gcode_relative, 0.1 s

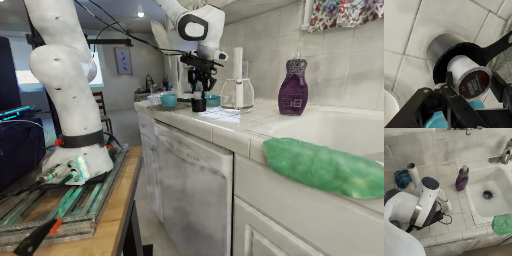R 421 251 281, -16 35 -92, -73 59 35, 46. Camera 271 -621 375, 12 95 -28, 99 -14 -4

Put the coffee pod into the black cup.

G91 G1 X0.2 Y-0.1 Z-1.5 A0.0 B0.0 C0.0 S5.9
